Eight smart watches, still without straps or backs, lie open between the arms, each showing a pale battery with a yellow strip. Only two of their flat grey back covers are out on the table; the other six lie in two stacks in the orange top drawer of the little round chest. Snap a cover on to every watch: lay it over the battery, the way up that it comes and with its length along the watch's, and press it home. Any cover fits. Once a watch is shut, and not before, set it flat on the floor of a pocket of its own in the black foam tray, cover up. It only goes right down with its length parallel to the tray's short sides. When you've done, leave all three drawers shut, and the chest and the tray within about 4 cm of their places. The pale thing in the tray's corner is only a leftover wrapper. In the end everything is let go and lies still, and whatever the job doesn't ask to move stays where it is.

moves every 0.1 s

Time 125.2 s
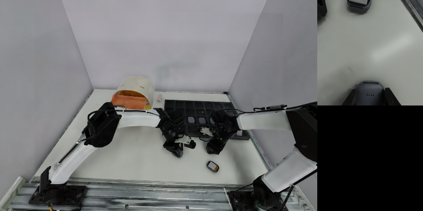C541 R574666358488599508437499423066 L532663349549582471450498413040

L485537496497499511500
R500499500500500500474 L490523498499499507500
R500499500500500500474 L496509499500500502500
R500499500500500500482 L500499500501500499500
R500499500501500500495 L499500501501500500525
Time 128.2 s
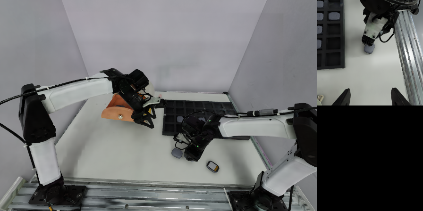C541 R540656342486599506443497418045 L498614359560579486484494401059

R470503492502505498500 L483452516504499490500
R472503493501506498500 L482452516504499489500
R471502495502507498500 L480454514504499490500
R462501492502506498500 L475453518504498490500
R470502492502504498500 L480457516505499490500
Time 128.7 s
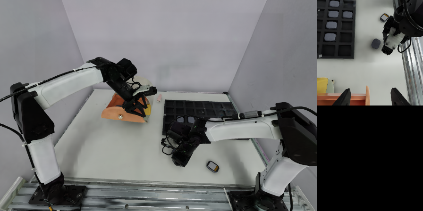C541 R525656336486599506444497417045 L488606367563577490492494401058

R473507492501505498500 L479458516505498490500
R474512494502506497500 L478459515505498491500
R467515491502505497500 L472456520505496490500
R474517493502504498500 L467458524506495490500
R487518500502505498500 L465464523505495491500
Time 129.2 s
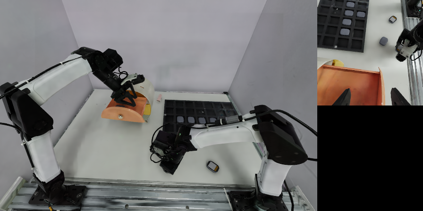C541 R513660329487599505445497416045 L475598377566575498503495400058

R497517507503506499500 L466468521505496491500
R497515510503506500500 L465474519506498491500
R498515510503505500500 L465480518506499492500
R501515509503504499500 L464486517506500492500
R503515508503504498500 L465493514506502493500
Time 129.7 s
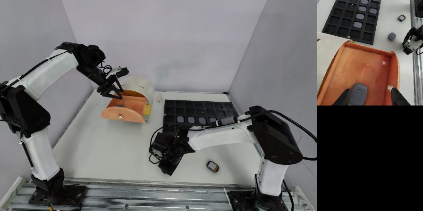C541 R512662329486599505444497417045 L458596385567574505512495401058

R503513508503504498500 L466500512505504493500
R503512508503504498500 L467507510504505494500
R503511508502504498522 L472516508504506494500
R503511507502504498522 L477524508504507494500
R503511507502504498517 L483528508504508494500
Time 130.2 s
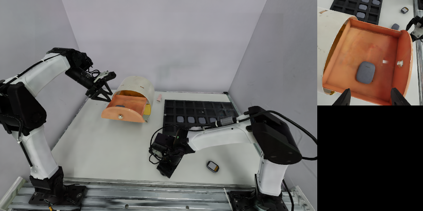C541 R511663329486599506444497417065 L445603388568573503512494401058

R503510507502504498500 L499521509506511497500
R504508507502504498500 L513516510508514500500
R503494505502503498500 L524515508507516503500
R501481503 L527517507507517505500
R508473513501500500500 L526515507508516507500
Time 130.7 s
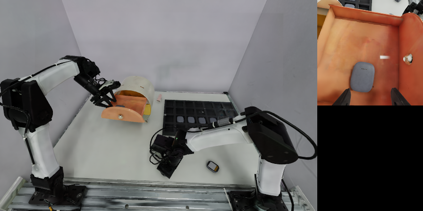C541 R512665330489599507442500419066 L448615387564576492497492400058

R515468525501498501500 L523514510509514507500
R516469526501497501500 L517508511509511506500
R520473531501496502500 L513504512509507503500
R521480530500493502500 L509500512508504500500
R519485528499492502500 L508500511507502499500
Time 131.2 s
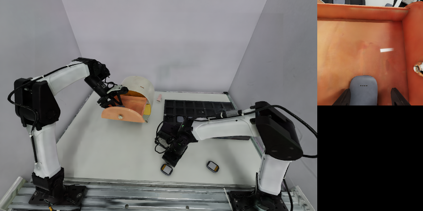C541 R519659342489599509441501419066 L453619387558581488487495401058

R522488529499492502500 L507500510505502498500
R521490524499491501500 L507500508505502498500
R519491519499491501500 L506499507504501498500
R513490512499492502500 L505500507503501498500
R507496504499493502500 L505499507503501498500
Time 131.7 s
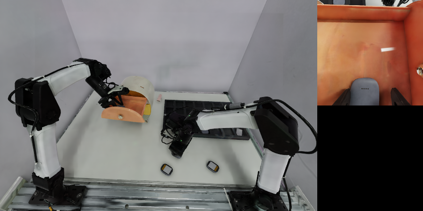C541 R526659352490599509443502418066 L454620387557581489486496401058

R502500498499494502500 L505498506503501498500
R500503497499495503500 L505499506503501498500
R497503499500497503500 L505499506503501498500
R496504500500497504500 L504499505
R496501501500498503500 L503499503
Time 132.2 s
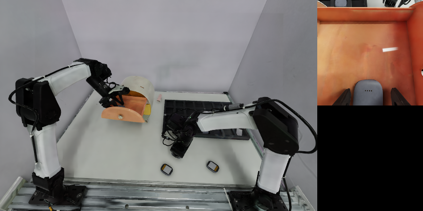C541 R527662351490599508446501416066 L455620388558581490485498401058

R497503500500498503500 L503499502
R497505500499498502500 L503499501
R498508499499498502500 L504500500
R498506499499498502500 L503500499
R498504499499498502500 L502500499
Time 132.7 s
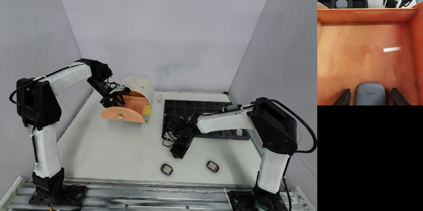C541 R527664351489599509446501416066 L456620389558581491485500401058

R498501499499498502500
R497500500499498502500
R498500499498498501500 L500500498
R499500499498498501500 L500500498
L500500498
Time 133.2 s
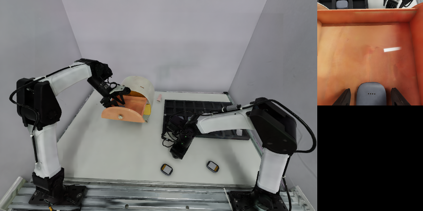C541 R527664351488599508446501416066 L456620389558581491485500401058

L500500498
L500500498
L500500498
L500500498
hold
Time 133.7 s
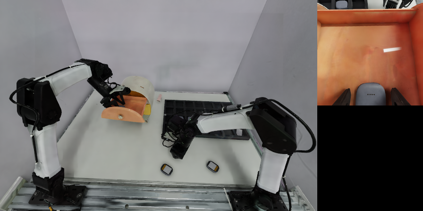C541 R527665351487599507447499415066 L456620389558581491485500401058

hold
hold
R499499500500500500470 L500499500500500500477
R499499500500500500470 L500499500500500500477
R499499500500500500480 L500499500500500500485
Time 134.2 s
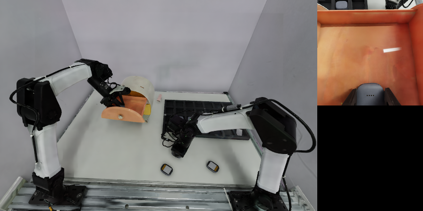C541 R526665351487599506448498415044 L456620389559580490485499401040

R500499501501500499492
R500499501501500499492
R500499501501500500492
R500499501 L500499500500500500506
R500498500 L500498500
R500492500 L501493500
R500486500 L501487500
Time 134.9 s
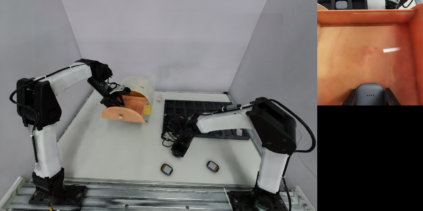C541 R526664351487599506448499415044 L456620389559580490485499401040

R503477505501505500490 L504475500500494498500
R506471509501510500490 L508466501500489497500
R510470513501514501490 L510461499499485496500
R513472516501518501490 L513452497500483495500
R514477515501518501490 L521447495503487496500
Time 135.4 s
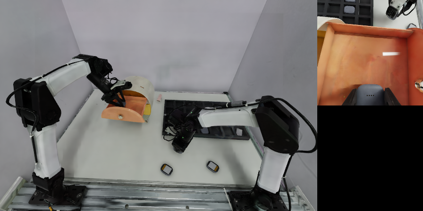C541 R528659354489599507441499419044 L458614389560580494495496400040

R512481514501517501490 L529448494504492496500
R511483512502516501490 L535453492503496497500
R510483512502516502490 L537468488501498499500
R509482514503515502490 L537483486499499502500
R509481515503515503490 L538496486497500504500
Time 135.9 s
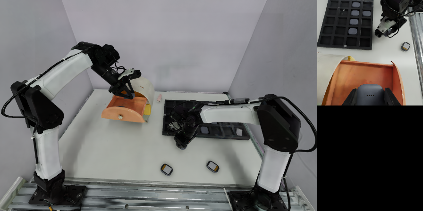C541 R532657359492599508428499431044 L472597385565576499498501400040

R509482516503515503490 L537504485498501505500
R510483516503515502490 L534508483500501505500
R510483516503515502490 L532510482501502505500
R507485511503512502490 L521508491503500504500
R508487511502512502490 L520511492504501503500
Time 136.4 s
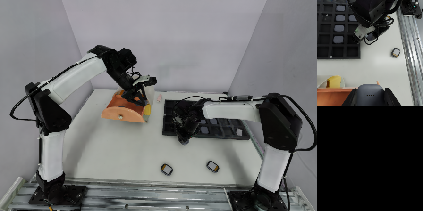C541 R536654364493599510418500443044 L488599373562578490489496401040

R509488512502512501490 L521517491504502503500
R511487515502514502490 L525521486504503503500
R508489513502511502490 L520511491506502502500
R509492512502511501490 L521510488507503500500
R510493512502511500490 L520510488508503499500
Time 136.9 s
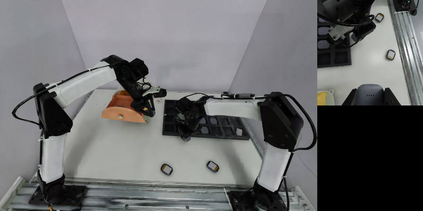C541 R539652368493599511412499452044 L497608365558580483482493402040

R511493515502513500490 L521517485507504500500
R509494513501511500490 L516507491508502499500
R510497513501512500490 L519505489509503497500
R510499512500512500490 L518508488508504497500
R513501514500514499490 L519515484508505497500
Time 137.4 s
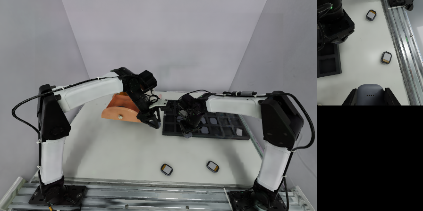C541 R542650373494599513407499463044 L503617356555581479475492404040

R511501511500511499490 L515508492508503497500
R510500512501511499490 L515510489508503496500
R511500512500512500490 L515511489508503494500
R512499515500513500490 L516519485507504494500
R511499513501511500490 L513511492507503494500
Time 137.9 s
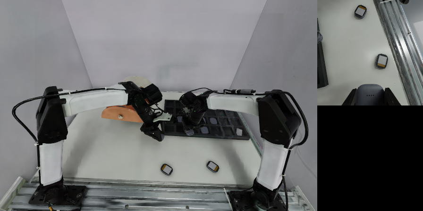C541 R545650378495599514403499474044 L507628347552581474467491406040

R510500512501511499490 L516510491507504492500
R510499511500512499490 L516511489507505491500
R512499515500513499490 L516519482505506491500
R511499512500511499490 L514510489505505491500
R512500512500512499490 L517508485504506490500
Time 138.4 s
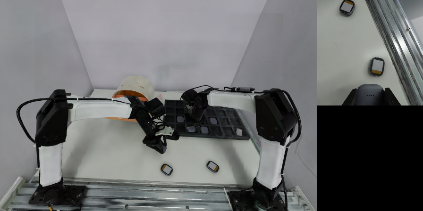C541 R548650383497599514401499485044 L510638339552580471460492409040

R512500511500512499490 L520508484504508489500
R512499514500513499490 L519516477503510490500
R511499511501511499490 L516512484503508492500
R511502510501510499490 L516514485503508492500
R510504507500509499490 L515517489503507493500
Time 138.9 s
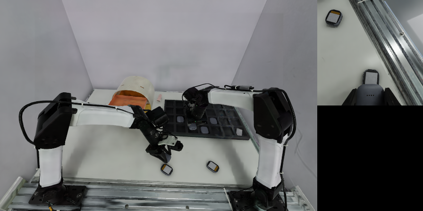C541 R551650386498599515400499495044 L514643331554577466452495412040

R509505508500509499490 L512522489502506494500
R509505509500509499490 L511523491502506496500
R507504508501508499490 L510518492502505496500
R506502507501507499490 L511513493503505495500
R506502506501506499490 L508510495503505495500
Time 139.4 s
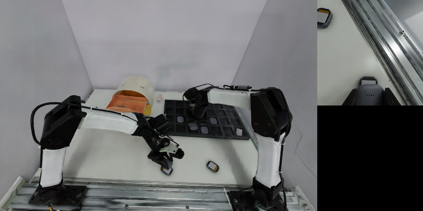C541 R553652389500599514400500502044 L517650327554575463448495415040

R505504506501505500490 L506510498503503496500
R504506504501504499490 L505512500502503497500
R503509503501504499490 L504513501502502497500
R502511503502503500490 L504514501502502498500
R502509503502503500490 L503510501502501498500
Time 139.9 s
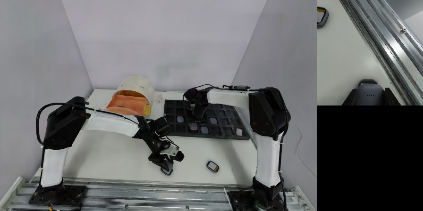C541 R554653389500599513400500504044 L517653327554575462447496416040

R502507502502503500490 L504507501502501497500
R503505502501503499490 L503504501503501497500
R503505501 L503503501502501497500
R503505501 L503502501502501498500
R503505501 L503502501502501498500
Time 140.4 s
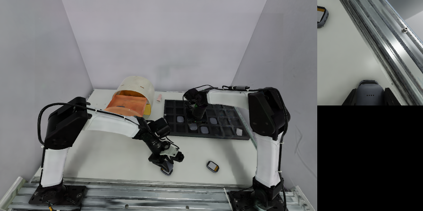C541 R554654390500599514400500505044 L518654327555575462446497416040

R503504501 L503502501502501498500
R502504500 L502502500
R502503500 L501502500
L500502501
L499502501
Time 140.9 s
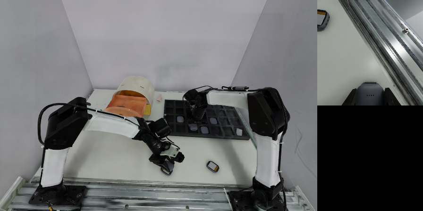C541 R554655390501599515400500507044 L518654327556574463445499416040

L499502501
hold
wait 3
R499503499
R499506500
R499508500
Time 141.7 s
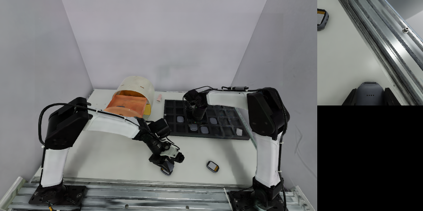C541 R555656390501599514400501507044 L518655327556574463445499416040

R499509500
R498508501
R498506501
R498505502
R498505501
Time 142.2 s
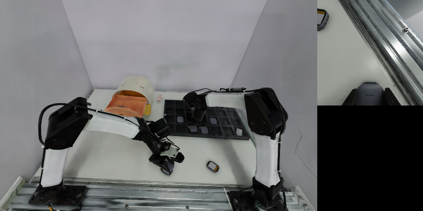C541 R555659389502599514400501507044 L518655327556574463445499416040

R498505501
R498505501
R498504501
R498503501
R498502501
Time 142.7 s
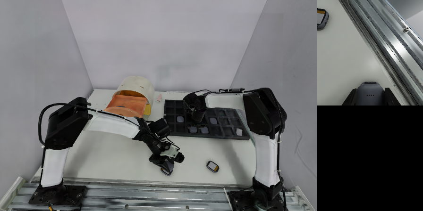C541 R555661390502599514400501507044 L518655327556574463445499416040

R499501501
R499501500
R499502500
R499501500501499501514
hold
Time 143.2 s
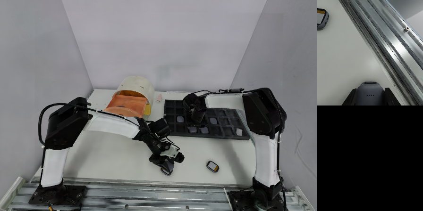C541 R555661390501599514400501507045 L518655327556574463445499416040

hold
R497499501501499501491
R496499501501499501491
R497499501501499501493
R498499499
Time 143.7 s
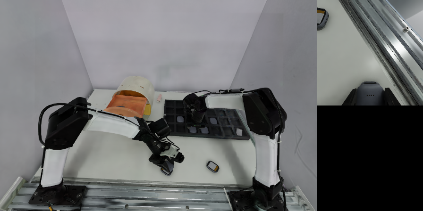C541 R555661390501599515400500507047 L518655327556574463445499416040

R499499499
R499498499
R499498499
R499497499
R499493499
R500489499
R500479499
R500468499
R503470486500493501500 L501505500500501500500
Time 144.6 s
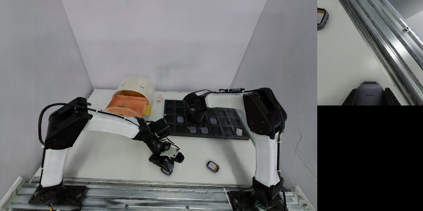C541 R555661390502599514400501507047 L518655327556574463445499416040

R506475472501486501500 L502511501500502500500
R507482470501486501500 L502511501
R507493466500483501519 L502511501
R502500467501480502519 L504507501501502498500
R501504469501482502513 L505504501502502497500
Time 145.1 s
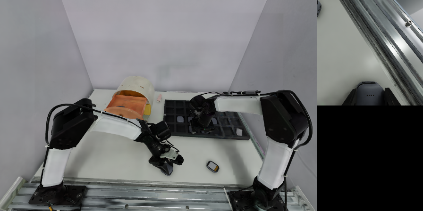C541 R560657376501599512400502491065 L517659326553576462445496416040

R500499468502480502500 L505506501502502497500
R498494470504478504500 L504507501502502497500
R498494474504481503500 L504506502502502497500
R499493470503479503500 L502507501501502497500
R499494469503478503500 L501508500
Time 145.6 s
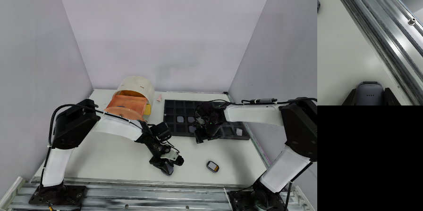C541 R563657364498599512405501470066 L518661327553575462445497417040

R500496471502481503500 L500507500
R501495467501480503500 L500507499501501499500
R501495466501478503500 L499509498
R501498469500481502500 L498509498
R502497466500479502500 L496512499500501501500
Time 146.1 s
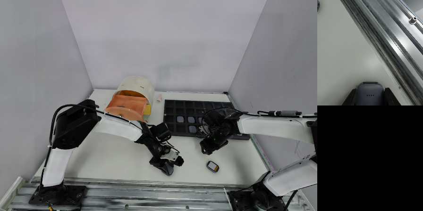C541 R565656351493599513414501450066 L518662327554575462445498417040

R504497463500478501500 L494514500501500502500
R505499464499481500500 L494514499
R505502463499481500500 L492517498501500504500
R505506466498482500500 L489519499500500505500
R506511465497483499500 L488521499500500506500
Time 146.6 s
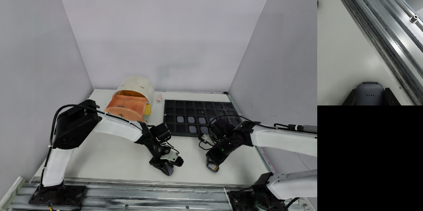C541 R568657339490599513426501433066 L518663327554575462445497417040

R504507474497487500500 L487521499500500507500
R501509485498492500500 L484526497500500509500
R499512492498495500500 L480530497500500511500
R498515494498497500500 L478533497500499512500
R496513497499497501500 L476535497500499513500
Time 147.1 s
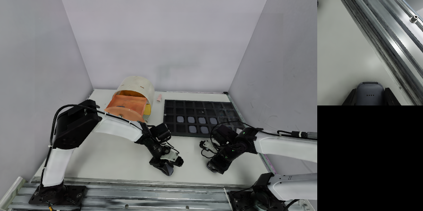C541 R570660334491599510431501427066 L518663327554575462445497417040

R494511499500497502500 L475537496500499514500
R494508500500498502500 L474537496500499514500
R494508500500498502500 L474536496500499514500
R494509500 L474536496500499514500
R495510499 L474536496500499514500
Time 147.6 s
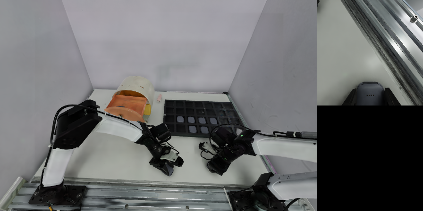C541 R570664334491599510432501427066 L518663327554575462444497417040

R495508499 L474536497500499514500
R494505499 L474536497500499514500
R494502500 L474536497500499514500
R495502499 L474536496500499514500
R496502498 L474536496500499514500
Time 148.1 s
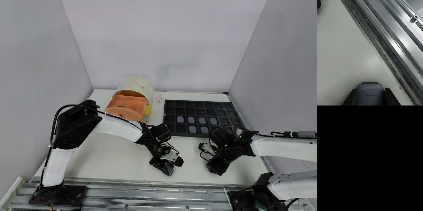C541 R569665334490599511432501427066 L518663327554575462444497417040

R496502498 L474536497500499514500
R497502498 L474536497500499514500
R497501498 L474536497500499514500
L474536496500499514500
L474536496500499514500
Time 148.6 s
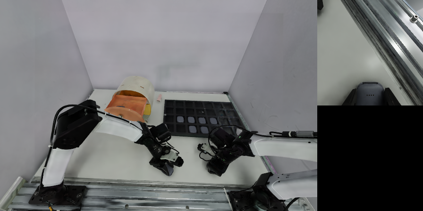C541 R568665333489599510433500426066 L518663327554575462444497417040

L474536497500499514500
L474536497500499514500
L474536497500499514500
R501500500500500500473 L483523498501499509500
R501500500500500500473 L492511499501500503500
R501500500500500500482 L500499500502500499500
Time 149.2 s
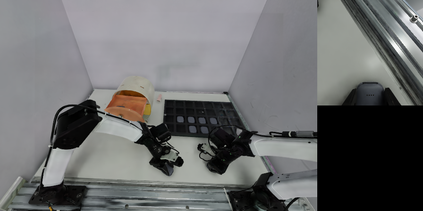C541 R568666333489599510433500426044 L518663327554575462444497417040

R501500500500500500495 L499499501502500499525
R500500501500500500495 L498501501502499500525
R500500501500500500495 L497495502502499500518
R500500501500500500505 L498488501
R500499501 L499473500
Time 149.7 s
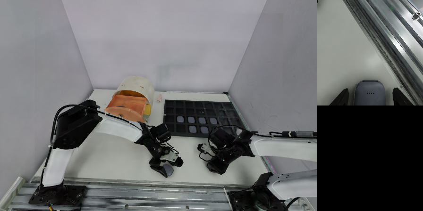C541 R568666333489599510433500426044 L517664327553576463445497417064

L499460500
R500494500 L499446506502498498500
R500490500 L500434512502496496500
R500486500 L497432516502494495500
R500486501 L495449512502495497500
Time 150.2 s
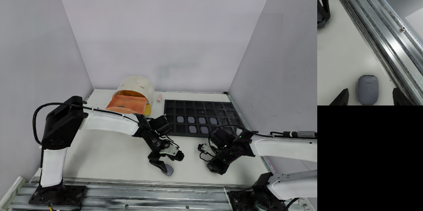C541 R568665333490599509433500425044 L516650328553576464446498416064

R488481505 L491454516501493498500
R478477507500499501500 L489454519501492499500
R469473510500498500500 L487447522501490498500
R476480506 L491451519502492497500
R475488505499500499500 L490449519502492496500
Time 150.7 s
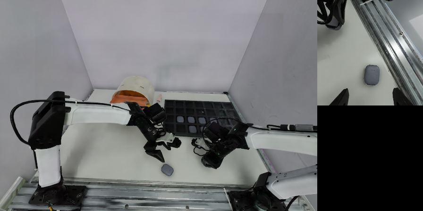C541 R560658336487599510437499422044 L513639333555577468453497412064

R473495505499501499500 L488451519501492497500
R464496508500500499500 L484449522501491498500
R470494509 L487455519501492498500
R467493512502501502500 L485453519502493497500
R464493514503501502500 L482454519501493498500
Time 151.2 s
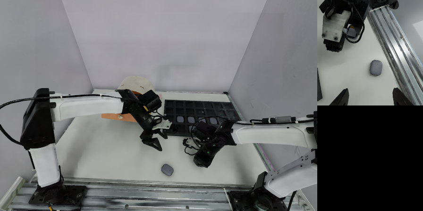C541 R551658336489599506440498420044 L509627339558577473460497408064

R456494516503499502500 L478451523501492498500
R464494513503500502500 L482458519502493497500
R467497513503500502500 L480457518502494497500
R467500513503501502500 L478458517502494498500
R461503514503500501500 L475454523502493498500
